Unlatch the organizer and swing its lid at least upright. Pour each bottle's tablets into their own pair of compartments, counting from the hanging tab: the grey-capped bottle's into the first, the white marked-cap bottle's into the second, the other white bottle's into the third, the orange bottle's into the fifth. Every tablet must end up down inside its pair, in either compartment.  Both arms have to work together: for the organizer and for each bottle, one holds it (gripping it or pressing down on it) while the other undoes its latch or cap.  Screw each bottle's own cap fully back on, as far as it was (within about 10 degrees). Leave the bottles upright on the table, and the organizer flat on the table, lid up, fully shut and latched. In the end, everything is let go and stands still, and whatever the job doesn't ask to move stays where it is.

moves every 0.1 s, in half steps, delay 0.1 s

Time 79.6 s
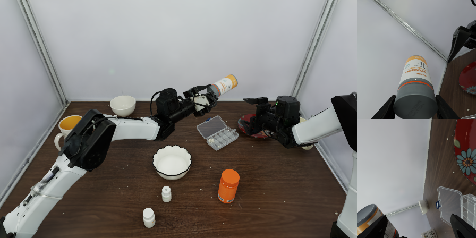C540 R563632427453525584498596471085 L532611427582480553539587471050

L504546495550490560490
R464498488500492500500 L504572495511498548490
R429498475500484500500 L504586495489502542490
R408498466500478500500 L502572494485504534490
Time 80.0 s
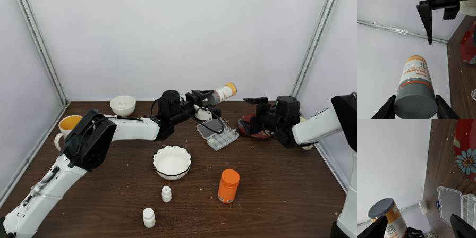C540 R563632427452525584498596471085 L533621428584494554516598486050

R396500462500476500500 L502552494485504526490
R420502470500480500500 L504526495492504517490
R446504479500486500500 L505506496497504510490
R471502489500492500500 L505482496504504501490
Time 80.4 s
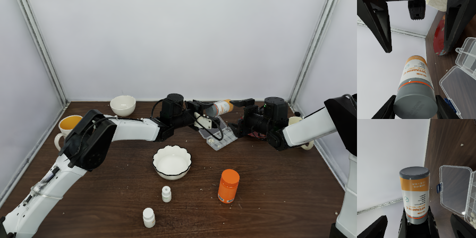C540 R548632422443525578502596471085 L533634427583515554500596473050

R482502494 L507472498508504496490
R486502495 L505470496509504494490
R486502495 L504470498511504496490
R486502495 L504468498512504494490
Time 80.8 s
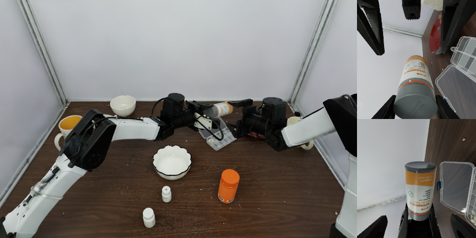C540 R548632421443525578502596471085 L533635427583517553498596472050

R486502495 L506466499512504494490
R488502496 L506466499510504493490
R492502497 L506466499510504493490
R497502500 L504472498508504493490
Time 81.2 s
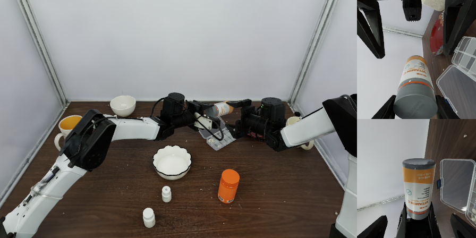C540 R546632421442525577502596471085 L533634427583516553499596474050

L501482498505502496490
L500490500
L500494500
hold
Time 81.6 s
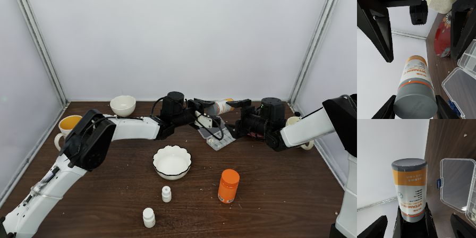C540 R546632421442525577502596471085 L534631427584512552500597477050

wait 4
R511504506500502500500 L518498479500504500490
R522504511500506500500 L537496457500508500490
R522504511 L547498443500512500490
R518504509 L556498435500512500490
R514504508 L550498440500512500490
R511504506 L540498453500510500490
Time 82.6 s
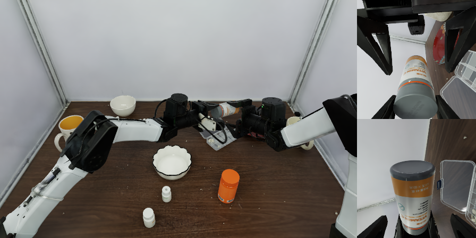C540 R547631421442525578502596471085 L538631422586512549499597477050

R509504504 L522498474
R509504504 L510498487
R509504504 L505498494
R506506505 L504498495
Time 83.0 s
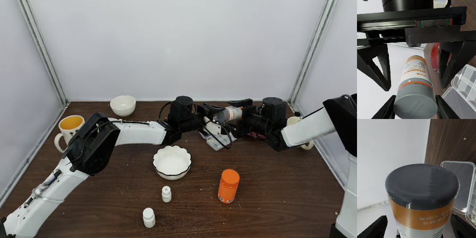C540 R548631422443524578502596472085 L542631418588512546499597477050

R503506502 L504498495
R500506500 L505498494
R500504500497500500460 L504498495
R498502499498500499460 L502498497
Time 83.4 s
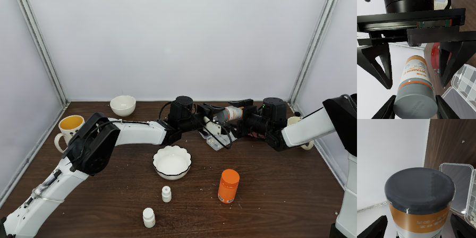C540 R548632422443524578502596471072 L542631418588512546499597477050

R498502499498500499460 L502498497
R498500499500500500460 L502498497
R500500500500500500460 L502498497
R500500500500500500460 L502498497
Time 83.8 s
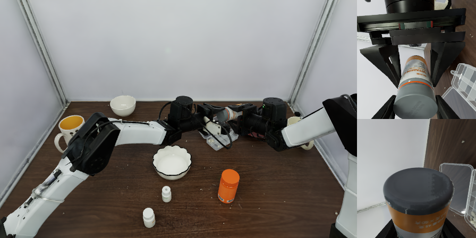C540 R548632422443525578502596471052 L542631418588512546499597477050

L502498497464496481490
L502498497430492463490
L502498497398488446490
L502498497378486437490
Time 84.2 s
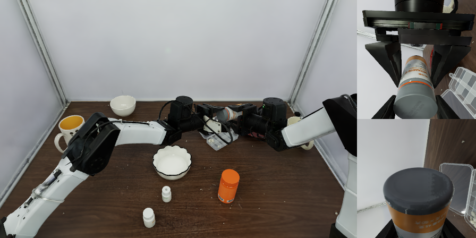C540 R548632422443525578502596471052 L542631418588512546509591458050

R506500502 L502498497368486432490
R509500504 L501498498365486430490
R511500506500502500490 L501498498364486429490
R514500505 L502498497361486429490
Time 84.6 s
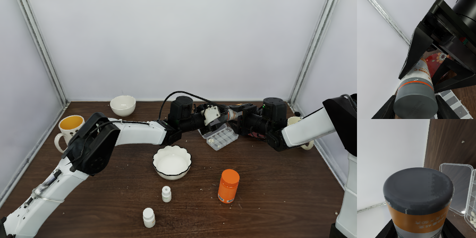C540 R548632422443525578502596471052 L542631418588512546533554423050

R515500506498504499490 L501498498396488445490
R517502508 L501498498432492464490
R527502510498508499490 L501500498462496481490
R535500513500508500490 L501500498478496489490
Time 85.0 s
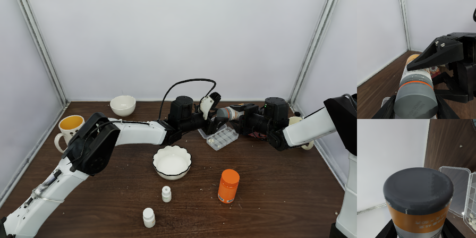C540 R551632423444525579501596471052 L542631417588512546546504411050

R542498517500510500490 L500498500488498493490
R547498517500512500490 L500500500491498496490
R530500513500508500490
R514498505
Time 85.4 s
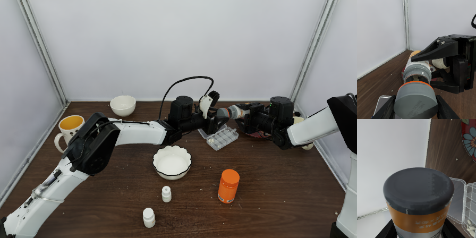C540 R558632425449525582500596471052 L542631417588512546546497411050

R503498502
hold
hold
R526502502502532494490 L483530490491516518490
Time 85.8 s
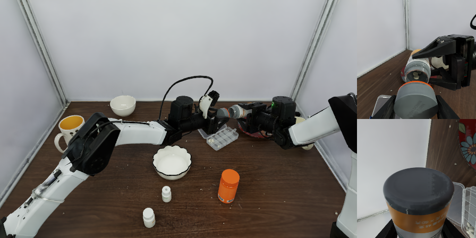C540 R559632426449525582499596471052 L542631417588512546546496411050

R552502504505564486490 L465560477483534537490
R559506494505580484490 L446572475477544548490
R555496483508582483490 L430576480476546552490
R556478479514582485490 L428550504491542546490
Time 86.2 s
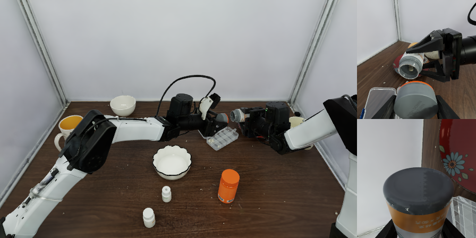C540 R562639424475532592502595468052 L539636414591529531534494406050

R559468477515582486490 L435526514504538538490
R555470476515580486490 L458518503508532526490
R552476474514576488490 L476538489503524520490
R538494479510566490490 L484570481494516518490
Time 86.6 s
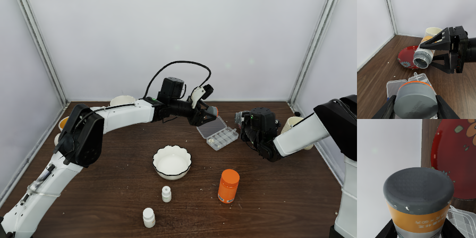C540 R566638422505529596502596471052 L532630419591535524524502403050

R525512486504554491490 L490574480489512514490
R516528495500538493490 L492566487492510511490
R515534496495526494490 L494562488493508510490
R512526497496516495490 L494558491493506510490
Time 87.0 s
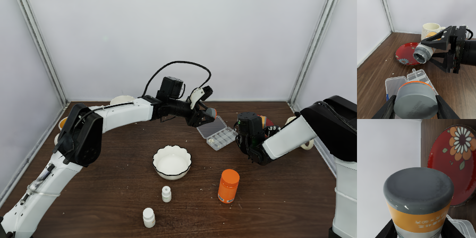C540 R569642419528526592502596472052 L531632417590539519520503402050

R508514499497512498490 L495554496492504507490
R502504501500508500490 L494550498492502507490
R500496503502506501490 L496538499494500505490
R498494503 L498516499
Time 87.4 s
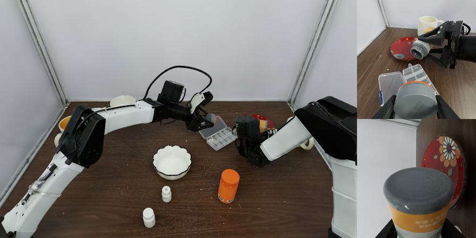C540 R570644419531528591502595470052 L531639416589543516517500402050

R498496503 L499494502
R498496503 L500486503
R498496503 L500486503
R498496503 L500488503
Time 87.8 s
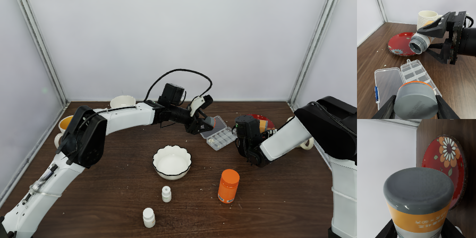C540 R570644419532527591502596471052 L530641416589544515517499402050

R497498500 L500486503
L500486503
L500486503
L500488503
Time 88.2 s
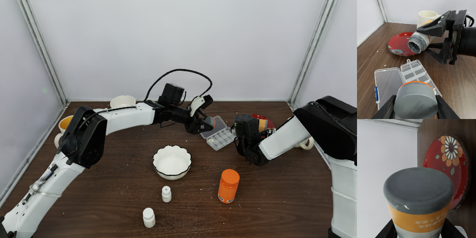C540 R570644419533527591501596472052 L530641416589544515517499402050

L500488503
L500488503
L502488501
R493502502496492489490 L502488501
R485502504491484478490 L500490503
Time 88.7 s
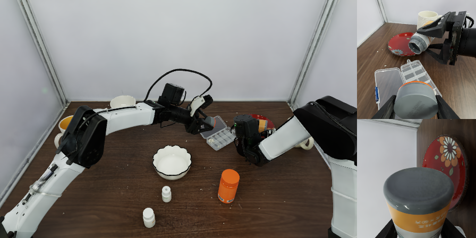C540 R570644419533527590501596471052 L530640416589543516517500402050

R482504504487480470490 L500490503
R481504506485478466490 L500490503
R479504504485476464490 L502492501
R479504504486476462490 L500492503
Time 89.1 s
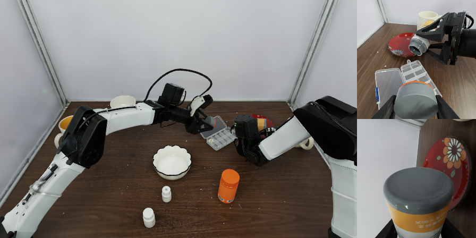C540 R569644420531528591516593466052 L530640416589543516517500402050

R479504504486476465490 L500492503
R482502504488476466490 L500492503
R482502504489480472490 L502492501
R485502504491482476490 L502492501
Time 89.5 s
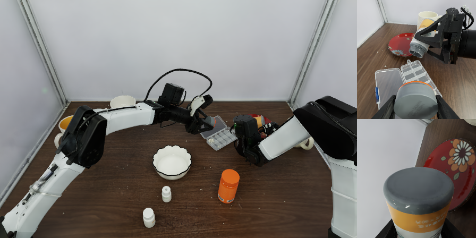C540 R568645420528529592532587463052 L530640416589543516517500402050

R488500503493484480490 L500492503
R488500503495486484490 L499492502
R486500502495486486490 L499492502
R488500503495486486490 L500492500
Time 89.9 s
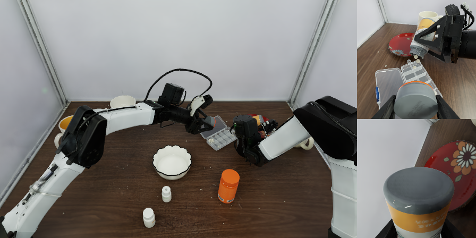C540 R567645420527529592540583462052 L530640416589543516518500402050

R485500504497486488490 L500492500
R485500504497486488490 L500492500
R485500504495486486490 L500494500
R485498504495484486490 L500494500
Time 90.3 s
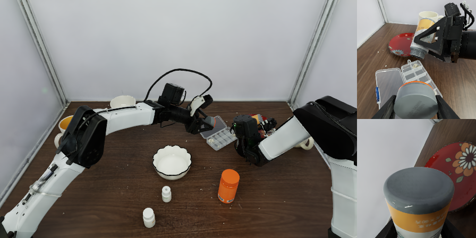C540 R567646420526530592546580461052 L530640416589543516518500402050

R485498504495484486490 L500494500
R482498504495484484490
R483498502494482481490
R482498504493482480490
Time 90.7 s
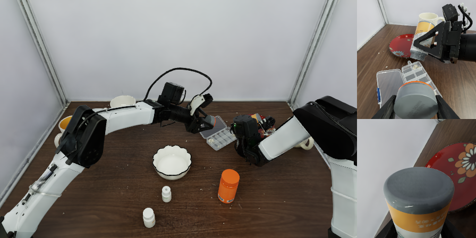C540 R566646420524530592553576461052 L530639416589543516518500402050

R480500503492478477490
R479500504492476474490
R478498503493476470490
R480498503493476465490
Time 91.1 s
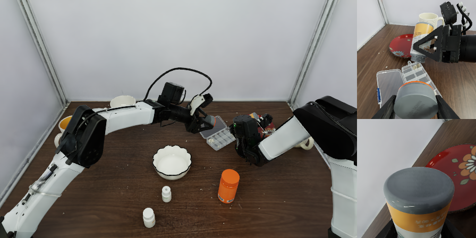C540 R564647420521532593563568463052 L530639416589543516518500402050

R483496502495480474490
R485496504498484483490
R473476503501478496490
R459454502504472505490
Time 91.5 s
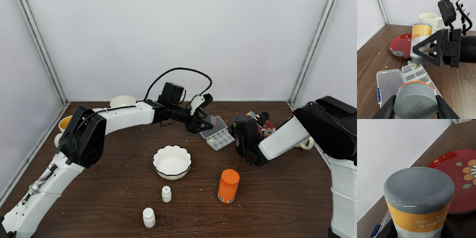C540 R563647420519532593572560465052 L530639416589543516518500402050

R454434505502464534490 L518474513510484483490
R457414508502458561490 L535446526522468464490
R464408511498454586490 L544444521519458457490
R473418513493454600490 L555446506515458454490
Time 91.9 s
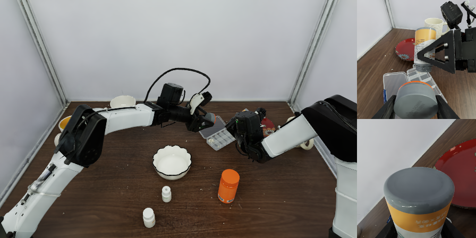C540 R558640422498534594564573475052 L532636419590534528529504404050

R474440508488450603490 L558456493507464458490
R466452499484444605490 L550466490503470462490
R476462502482452604490 L532480497500476470490
R490466507482462601490 L518506503497480480490
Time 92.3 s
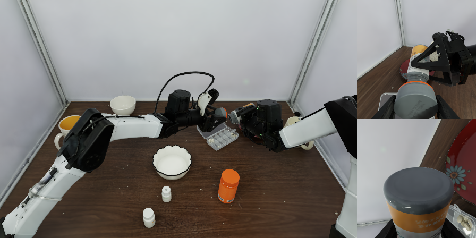C540 R560636425469534589528592474052 L542627416590515540541501409050

R488468506490472574490 L505528506494486491490
R482472501496478549490 L500544507494490498490
R475466497503482527490 L500554503493494502490
R475458497510484517490 L503558500494498505490
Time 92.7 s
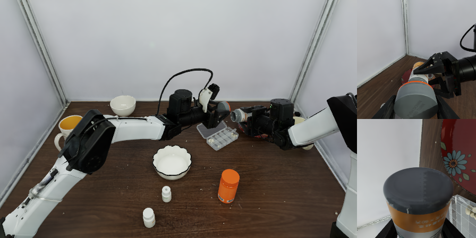C540 R561637426456532584502594466052 L542623417589509545545499411050

R481460498512488511490 L504560498494498505490
R484462501511490508490 L504562498495498506490
R489468502511492506490 L504560498495498506490
R493474502510494503490 L504560498494500508490
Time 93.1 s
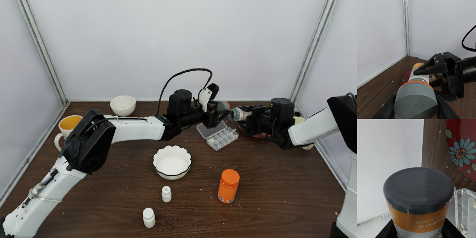C540 R559634426451528583499595468052 L542624418588508546546498411050

R499482502507498500490 L502548497495500506490
R502490501 L501526498
R504496501
R504498501 L500486500
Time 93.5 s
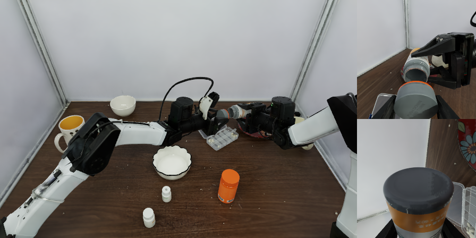C540 R558633426449525582499596470052 L542632417588513546547497412050

R504498501 L500486500
R504498501 L500486500
R504498501 L501486498
R504498501 L500486500
L500486500
L500486500
L500488500
L500488500
L500488503
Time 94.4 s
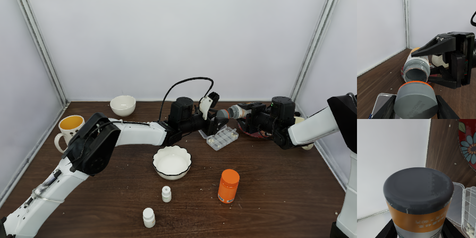C540 R558632426449525582499596471052 L542632417588513546547497412050

L499488504
L499488504
R501504498 L499488504
R501504498 L499488504
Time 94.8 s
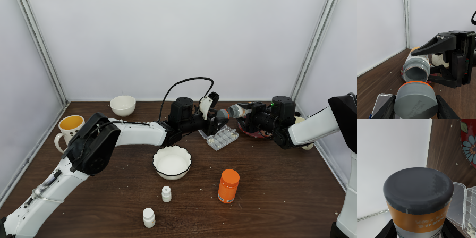C540 R558632426449525583500596471052 L542632417588513546547497412050

R501504498 L498488506
R476504489497494500490 L499488504
R447504481499488502490 L499490504
R439502477499486502490 L499496504
R438502476500486500490 L498500503
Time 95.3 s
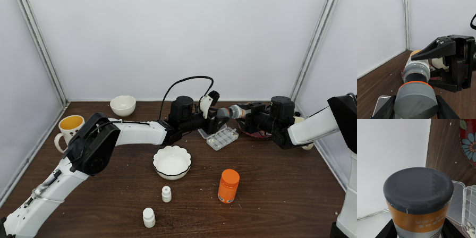C540 R554632424447525581501596471052 L543630417588512546547497412050

R450502480500488500490 L498502503
R456502479499488502490
R457502481499488502490 L506504505
R463504483499488502490 L516502505
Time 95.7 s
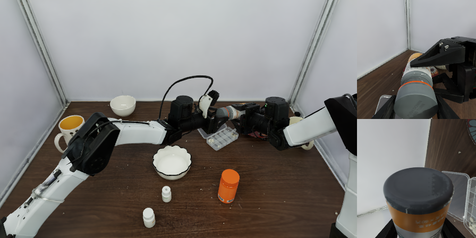C540 R550632423446525580502596471052 L542631418587513547548497412050

R477506488499490502490 L515500504
R484512491496494499490 L512508504
R481522488493492500490 L508516499520504513490
R481524488493492500490 L507518498541506523490
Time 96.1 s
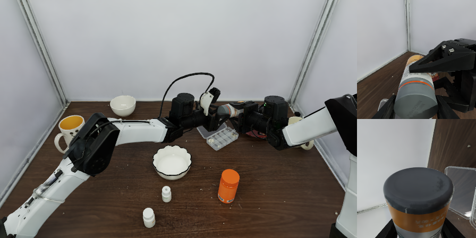C540 R550629423445522581501597474052 L543629419588512547547498412050

R481524488493492500490 L507518498573510539490
R481522488493492500490 L507518498597512550490
R483522490493492500490 L507514498614512557490
R483522490493492500490 L507510498625512560490
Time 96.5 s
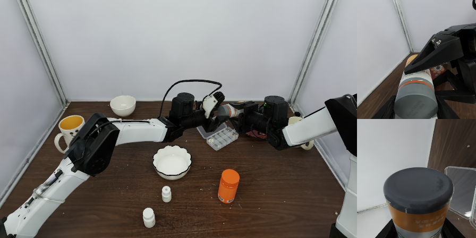C540 R550629423445522580501596474052 L543629419588512546541531414050

R489520492493494500490 L499512494628514565490
R496520495493496500490 L493514490632514568490
R496520495493496500490 L494516491627514564490
R496514495 L494510491619514561490
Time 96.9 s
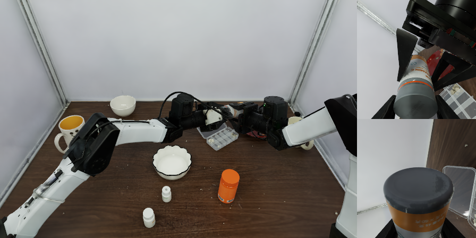C540 R549632422444526579502595470052 L543631418588513546514585449050

L496496495586510542490
R500494500 L498490496558506526490
R500494500 L497492498527502510490
R500494500 L497492498510500503490
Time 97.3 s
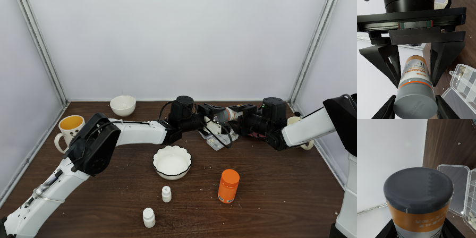C540 R549633422444526579502595470052 L542632418588513546498597475050

L498494496510500503490
R500496500 L498492496510500503490
L497494498510500503490
L498494496510500503490
L498494496510500503490
L498494496509500504490
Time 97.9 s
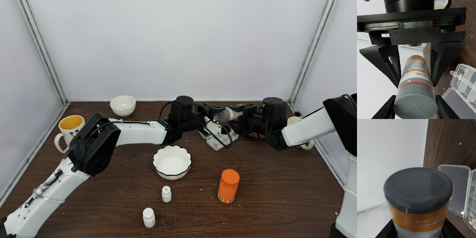C540 R549632422444526579502595470052 L542632418588512546499597476050

L498494496508500503490
L500496497506502505490
R503504500 L500500497505502504490
R503506500
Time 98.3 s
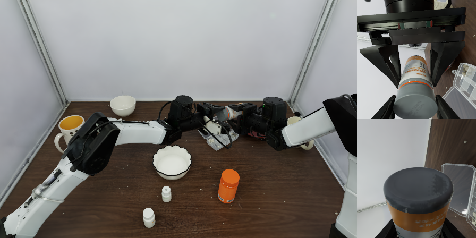C540 R548631422443524579502596472052 L542630418588512547499598478050

R503508500 L501504498
R504508501 L501504498
R503508500 L501504498
R503508500 L501504498
R503508500 L501504498
R503508500 L501504498
R503506500498502499535 L501504498
R503506500498502499535 L501504498
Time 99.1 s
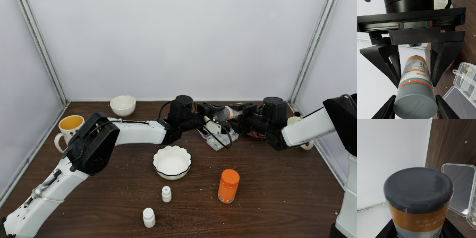C540 R548631422443524579502596472052 L542630418588512547498598479050

R503506500498502499532 L501504498
R511492508506506499500 L501504498486500495490
R515484514510508500500 L501504498480498490490
R515484514510508500500 L501502498480498490490
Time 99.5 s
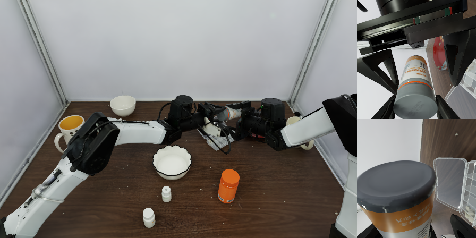C540 R547634420440528575503594467085 L542630418588512546492599488050

R515484514510508500500 L500502500480498490490
R543486522510514500500 L475508531480488493490
R575490530507520500500 L447514561481478496490
R599494534503524500500 L412504542466464502490
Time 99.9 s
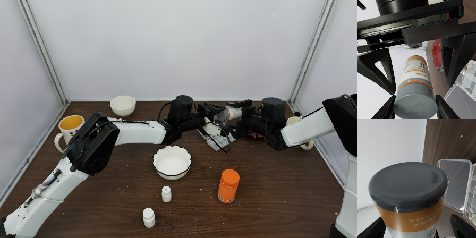C540 R549632422443525578501596470085 L542631418588513546494599484050

R611500535501528498500 L379492515451452509490
R595502526500524500500 L357470474439444512490
R580504520500520500500 L361422446439442505490
R558504513500514500500 L363408433442438501490
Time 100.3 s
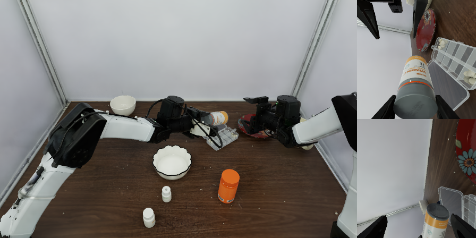C540 R566631428455524586497596471085 L522632416574535558489591460050

R543504509498510499500 L365438420435438504490
R524506505 L362484410428436509490
R512506501 L356518405422436514490
R506506499 L350536403418434516490
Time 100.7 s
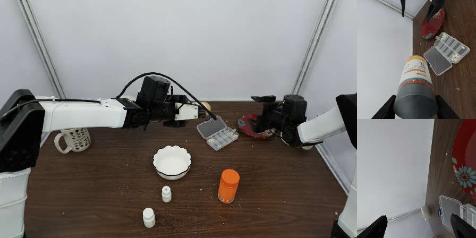C540 R571631429458524587496596472085 L505616402560550563501578437050

R506506499 L347534401418432516490
R506506499 L348532399419432515490
R506506499 L349534395422432514490
R503506500 L353536396422432514490
